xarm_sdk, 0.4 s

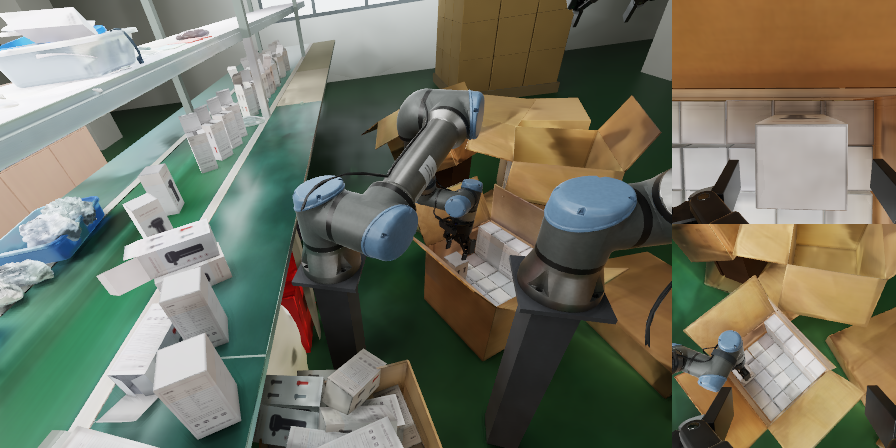R 376 -311 1176, 51 1 -86, 0 -100 -1, 88. L 511 -86 356, -17 12 -98, 76 65 -5, 87. Camera -566 5 1314, 76 29 -59, 26 -96 -13
right.set_servo_cartesian([376.5, -311.2, 1175.9, -179.5, -30.5, -0.4])
right.set_gripper_position(850)
left.set_servo_cartesian([510.6, -86.3, 356.1, -176.8, -11.8, 130.0])
left.set_gripper_position(842)

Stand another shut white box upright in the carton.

left.set_servo_cartesian([510.7, -86.3, 363.1, -176.7, -11.8, 130.0])
left.set_gripper_position(847)
